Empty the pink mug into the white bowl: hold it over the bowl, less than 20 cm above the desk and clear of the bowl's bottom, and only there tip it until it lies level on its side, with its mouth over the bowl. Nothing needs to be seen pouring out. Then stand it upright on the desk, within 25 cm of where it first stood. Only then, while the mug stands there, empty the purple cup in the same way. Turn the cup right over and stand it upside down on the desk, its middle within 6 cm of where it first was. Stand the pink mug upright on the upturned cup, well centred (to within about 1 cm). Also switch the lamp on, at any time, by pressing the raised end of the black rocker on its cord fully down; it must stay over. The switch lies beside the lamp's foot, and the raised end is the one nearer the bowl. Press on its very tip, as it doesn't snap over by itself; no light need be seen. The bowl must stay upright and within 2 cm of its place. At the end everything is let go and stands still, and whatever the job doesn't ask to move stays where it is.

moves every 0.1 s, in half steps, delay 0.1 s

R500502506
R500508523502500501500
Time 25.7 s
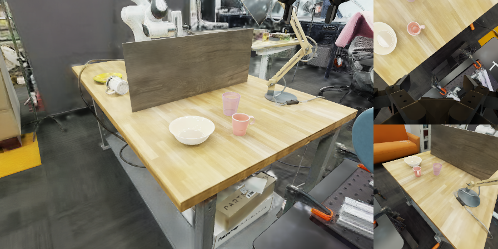C529 R570512395500600501599501488085

R502518547502498501500
R504532580505498503500
R506548612507496504500
R513566641512494505500
R520584668514494507500
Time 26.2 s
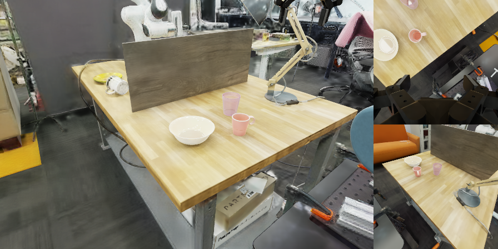C529 R570515404498600504599502489085

R531602686516492506500
R545618699518492506500
R559634706520492505500
R573648706521492503500
R560618656515494502500
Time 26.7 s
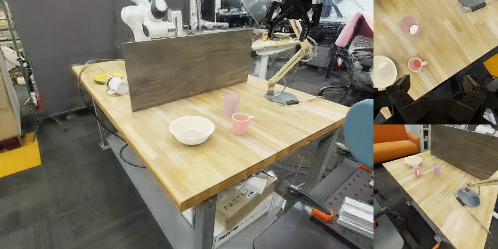C529 R576531436495599514600506494085

R571628649517492502500
R582636642519492501500
R597652645520490499500
R611666643522490498500
R618672631524490496500
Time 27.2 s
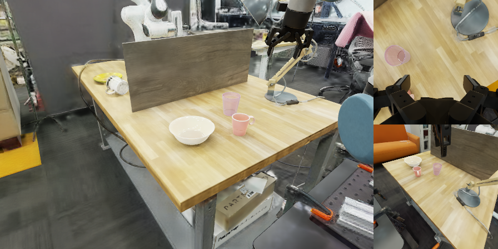C529 R588551460494597525600507499085

R622672613523492494500
R619666594521492495500
R614658574521492493500
R605644556519492493500
R595628540517494494500
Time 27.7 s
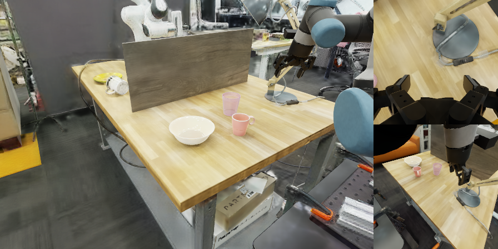C529 R606575476495593536600504504085

R581610527513494495500
R564588515509496496500
R545566507505496497500
R529544501
R516528498
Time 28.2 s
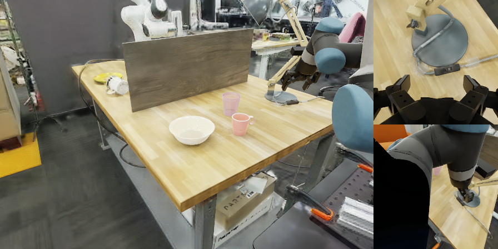C529 R615587480497591542600500507085

R507518496
R502512493
R500510494
R500508494
R499504496
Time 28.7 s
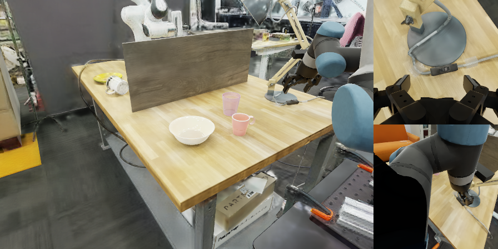C529 R617590480497591542600500508085

hold
hold
hold
hold
R501504504500496500483
R500508508498492499483
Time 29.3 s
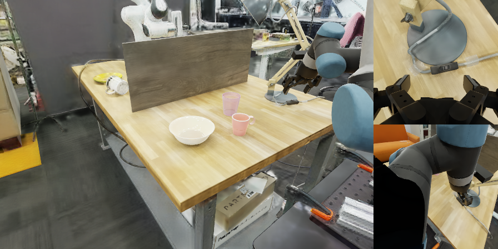C529 R617591480497591542600500508085

R501514512496486499466
R503516518493482498466
R503518520493482498461
R505516519493482498466
R504514517496484499478
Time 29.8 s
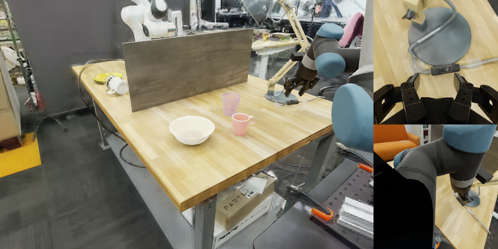C529 R617593481494592538599500515051

R504512516496486499466
R504512516496486499478
R504510516496486499483
R503508514496490499483
R503508512498490499479
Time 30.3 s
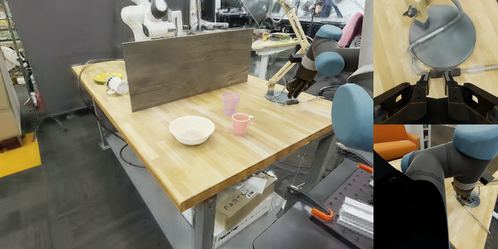C529 R617595483492593535597500523017

R503506512498492499483
R503506512498492499483
R503506512498492499483
R503506512498492499495
R502506510498494500500
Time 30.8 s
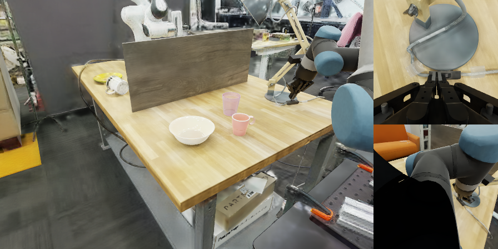C529 R617596484491594533596500527001

R502506508
R502506508
R501506506
R501504506
R501504506
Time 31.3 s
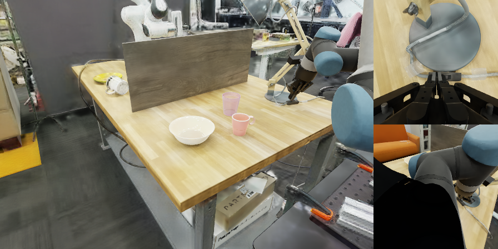C529 R617597484490594532596501528001

R501504506
R501502506
R501502506
R501500506
R501500506
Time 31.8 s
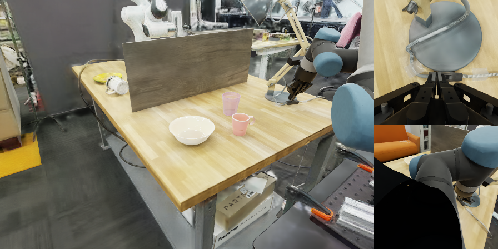C529 R617598485490594532596501528001

R501500506
R501500506
hold
R500502502
hold
hold
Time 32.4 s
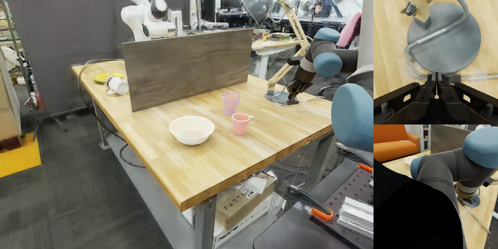C529 R617598485490594533596500529001

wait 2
R500502498
R500504498
R500504500
R500504500
R500504500
R500506500
R500506500
R500504500
R500504500
R500506500
R500506500
R500504500
R500506500
R500506500
R500506500
R500504500
R500506500
R500506500
R500504500
R500494498500500500514
R499482496502500500509
R499482494502500500509
R499476494504500501528
R498474492507500502517
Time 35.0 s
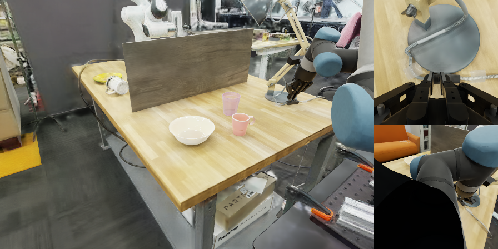C529 R617597485490594533596500529011

R496472493509500502537
R496472493509500504537
R496470493511500503540
R496470493511500503537
R496470493511500503540
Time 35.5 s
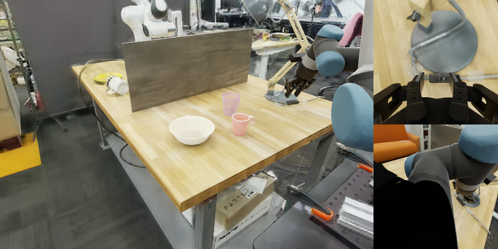C529 R617594485489592538596500529047

R496470493511500503537
R496476493507500502526
R497482495505500503520
R499488494502500501507
R499492496
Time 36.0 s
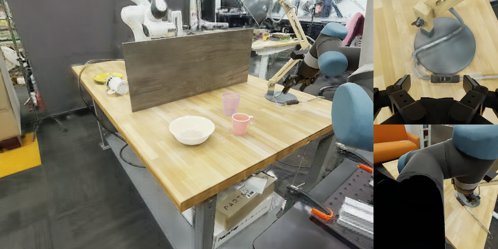C529 R616591484488590541596500529084

R499494496
R499494496
R499496496
R501496498
hold
hold
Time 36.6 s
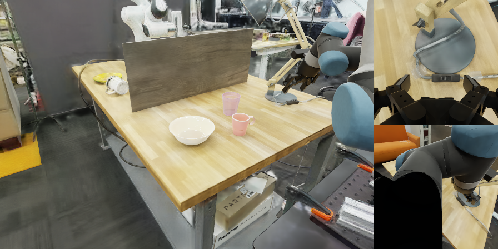C529 R616590484487590542596500529085

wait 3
R495504497
R485504489498492500500
R467506477497482503500
R447508462495468503500
R424508445495454505500
R406506429494442508500
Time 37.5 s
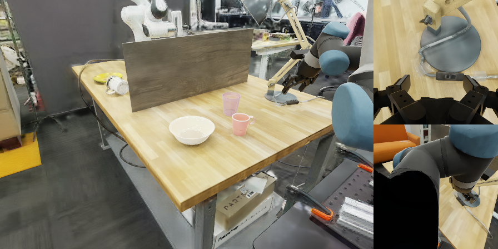C529 R614590482484590540594501535085

R389504413497432511500
R375502398498424515500
R364498386501418518500
R357492375504414524500
R353486368507412527500
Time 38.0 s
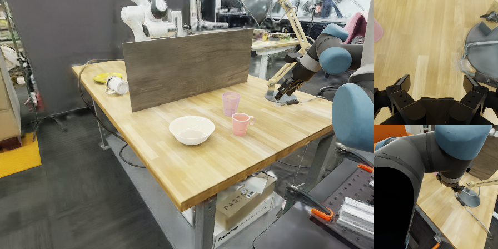C529 R595591467464589528572508569085

R353480362512412530500
R355474361515416533500
R362470362519420534500
R369466368521426536500
R382464375523434535500
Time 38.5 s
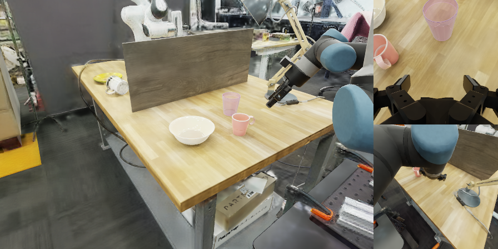C529 R574588446441580512534511593085

R392462385523442533500
R408464398522450531500
R422466413520460528500
R439472429516468523500
R454480448513478517500
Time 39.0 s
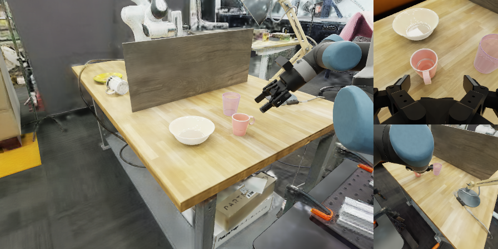C529 R559582431427568502506503600085

R471488466509486512500
R482492480504492507500
R489496490503496503500
R495498495
R495500497
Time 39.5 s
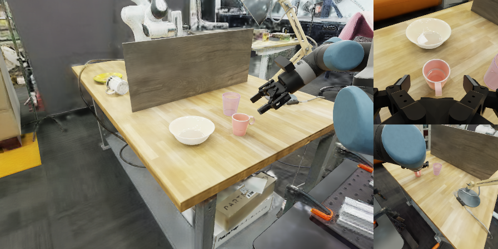C529 R556581427423564500500500600085

hold
hold
hold
hold
hold
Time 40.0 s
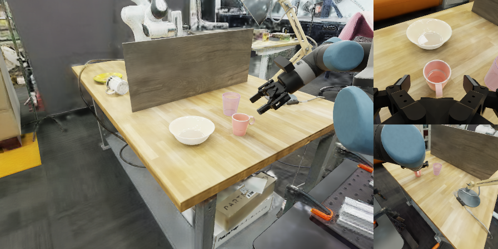C529 R555581426423564500500500600085

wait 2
R496512501
R490522501
R485532500
R484532500
R482536501
R482538501
R479542499
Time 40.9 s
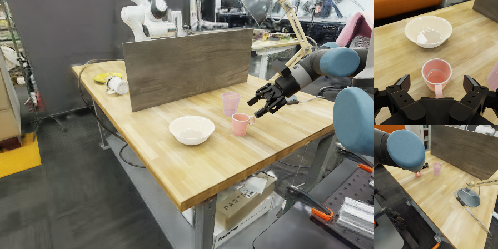C529 R554585427423564500500499600085

R481538499
R479538499
R479538499
R477540500
R482534501
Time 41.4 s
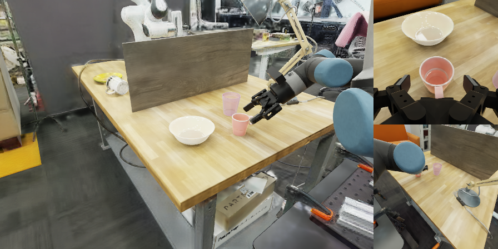C529 R550591427423564500500500600085

R478534502
R476534502
R476532502
R476528502
R480522503
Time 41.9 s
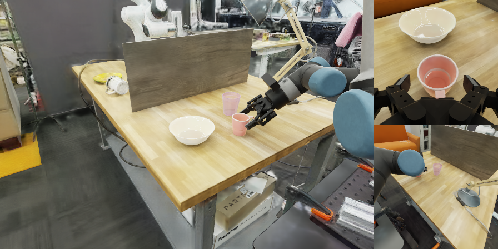C529 R547595426423564500500500600085

R484514504500500500460
R491508504500500500460
R495506503500500500460
R499504502
R499502502500500500460
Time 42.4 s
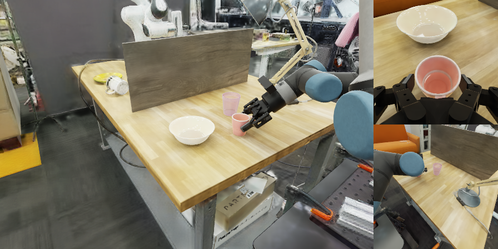C529 R545597426423564500500500600058

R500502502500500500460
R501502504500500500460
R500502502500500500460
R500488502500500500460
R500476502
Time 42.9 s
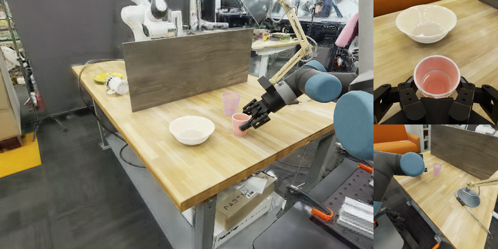C529 R545598427423564500500500600055

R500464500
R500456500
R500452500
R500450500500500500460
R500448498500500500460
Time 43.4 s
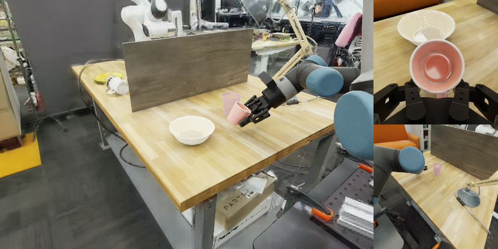C529 R545592427423564500500500600040

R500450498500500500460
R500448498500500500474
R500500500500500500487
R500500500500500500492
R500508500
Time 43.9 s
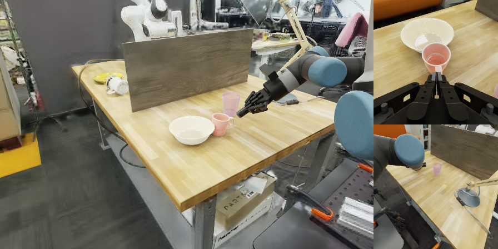C529 R545587427423564500500500600001

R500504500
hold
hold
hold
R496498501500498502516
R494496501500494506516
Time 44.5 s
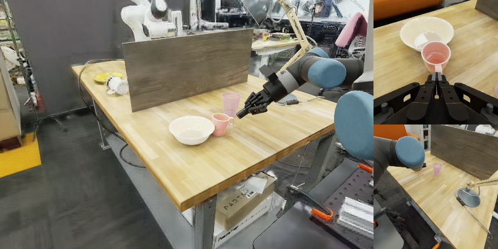C529 R545588427423564500500500600001

R494496501500494506516
R492496500500492508533
R492496500500492508522
R492496502500494508517
R492496502500494506534
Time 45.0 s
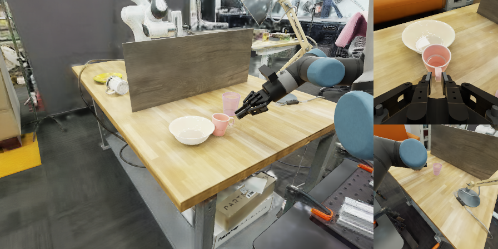C529 R543587427421561497496500600029

R492496502500494506522
R492496502500494506517
R494496501500494506517
R494496501500494506522
R494496501500494506517
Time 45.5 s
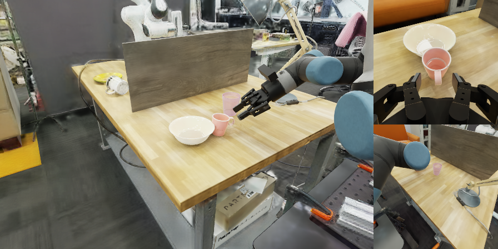C529 R542587428419559495493500600051

R492496502500494506517
R492496502500494506517
R492496500500494506522
R492496500500494506517
R492496500500494506517
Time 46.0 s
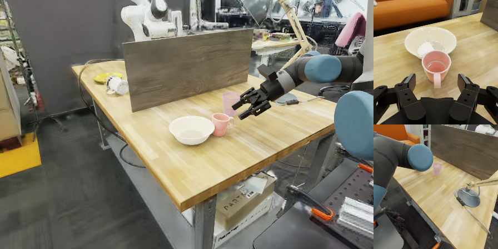C529 R541586428418556492491500600068

R494496501500494506517
R496498501499494504505
hold
hold
hold
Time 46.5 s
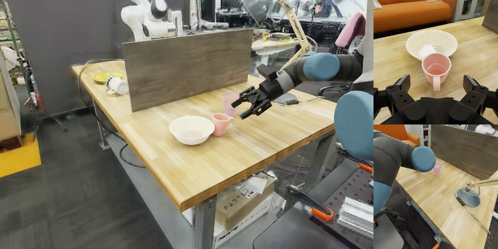C529 R541586428416554490488500599085

hold
hold
hold
hold
R489506499
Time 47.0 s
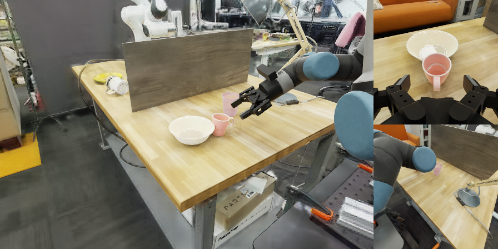C529 R541586428416554489487500599085

R481514497
R472522497
R466526494
R472522495
R470524495
R468524496
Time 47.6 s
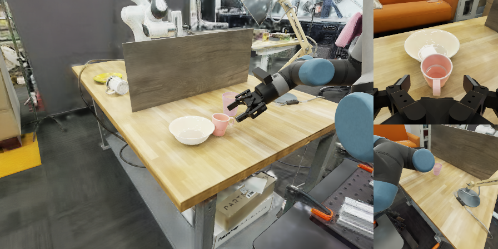C529 R537589428416554489487500599085

R466528494
R464530495
R470524495
R470524497
R470524497
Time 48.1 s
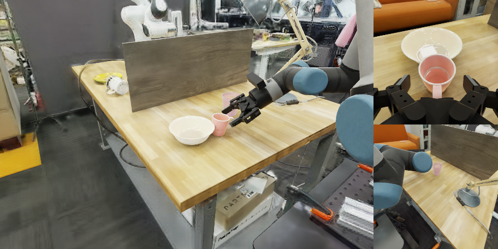C529 R532593427416554489487500599085

R468526496
R470524497
R475520498
R479516497
R485510500501502498460
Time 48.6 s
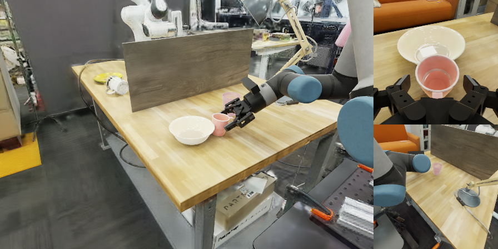C529 R527596426416554489487500599085

R490506501501502498460
R494504500500502498460
hold
R500502500500500500460
R500500500500500500460
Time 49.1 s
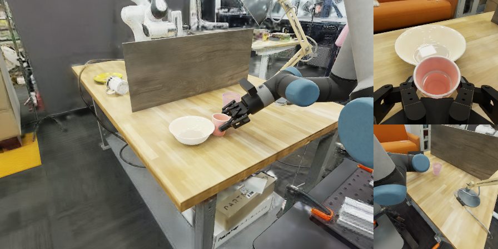C529 R526597426417554490488500599055

R502500500500500500460
R502500500500500500460
R506490500501500496460
R513480501500500494460
R517468502502500491490
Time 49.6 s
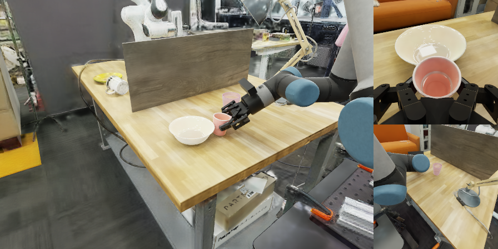C529 R526597426417555489488500599053

R517468502502500491490
R513462503502500491490
R511458501502500491490
R506454500502500491490
R506452500502500491490
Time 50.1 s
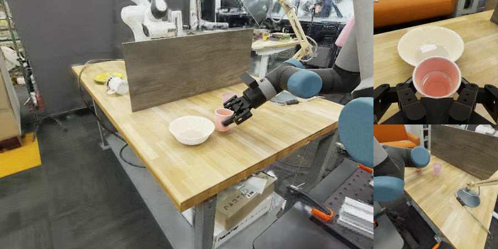C529 R528592427420559490487500599053

R504458499500500494490
R501458498500500494490
R501456498500500494490
R500452498500500494490
R500450498500500492490
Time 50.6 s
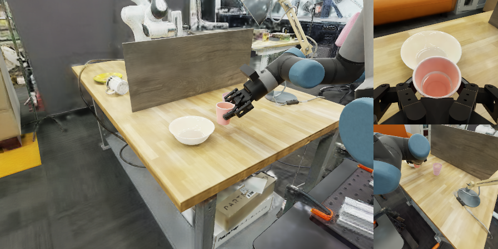C529 R529586427422562490487500599053

R500454498500500494490
R500466500
R500476500
R500486502
R500490502
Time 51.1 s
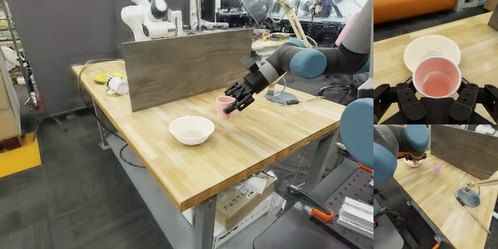C529 R529581426424564490487501599053

R499492502
R499494502
R499494502
hold
hold
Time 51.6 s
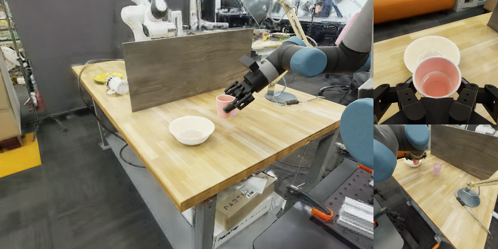C529 R529580427424564490487500599053

hold
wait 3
R489504497
R456506490
R415510482500500498490
R379512469
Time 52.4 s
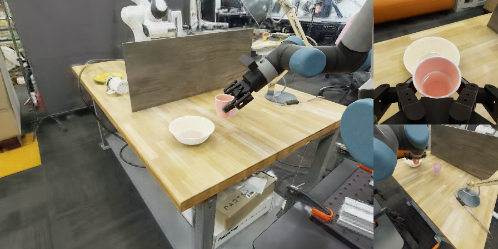C529 R526580426424564490487500599053

R362512459
R376510459
R411508467
R445506479
R472504488
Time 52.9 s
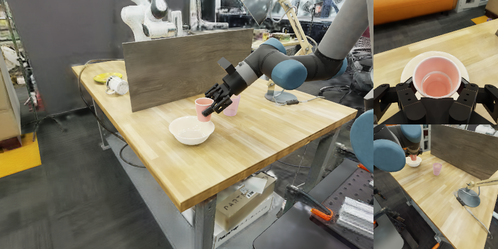C529 R510581422424565490487500599053

R486504493
R495504497
R498504499
R500504500
hold
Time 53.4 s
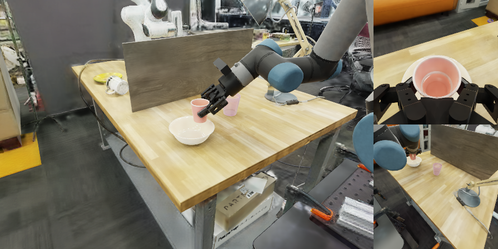C529 R507581420424565490487500599053

hold
hold
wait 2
R502500500502500485490
R502502500505500470490
R502500500507500455490
